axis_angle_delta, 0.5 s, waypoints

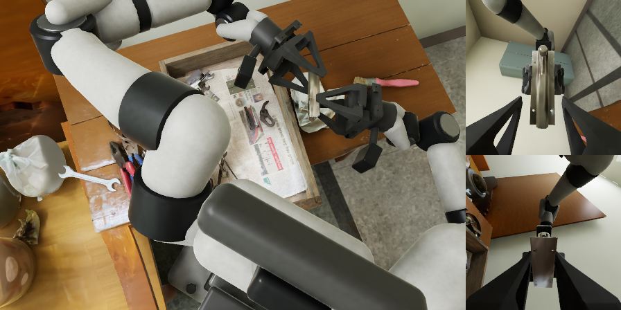R 266 44 347, -38 90 21, 19 -15 97, 32. L 303 73 345, -25 -96 -10, -20 15 -97, 55. Camera -19 54 912, 22 13 -97, 49 -87 0

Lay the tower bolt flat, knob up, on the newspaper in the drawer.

right position: -0.2 0.0 0.0; rotation: 0.57 0.32 0.76 0.3; gripper: 0.0
left position: 0.1 0.3 -0.1; rotation: 0.47 0.33 0.82 0.3; gripper: 1.5
